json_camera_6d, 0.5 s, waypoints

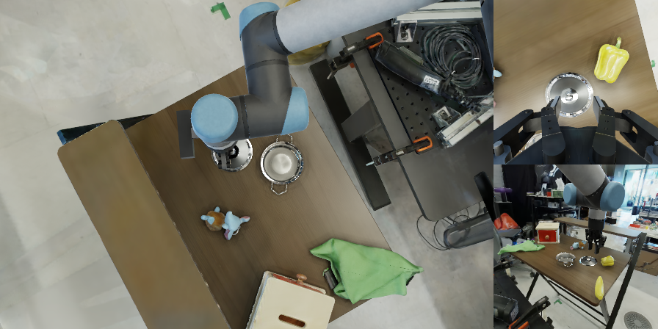R -51 -51 1035, 1 9 100, -10 -99 9, 46. Camera 1105, 0 -8 -100
{"arm": {"position": [-0.051, -0.051, 1.035], "rotation": [-0.995, 0.098, 0.000, -0.098, -0.991, 0.087], "gripper": 0.046}}

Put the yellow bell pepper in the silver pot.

{"arm": {"position": [-0.116, -0.105, 1.038], "rotation": [-0.974, -0.224, 0.023, 0.226, -0.971, 0.084], "gripper": 0.068}}
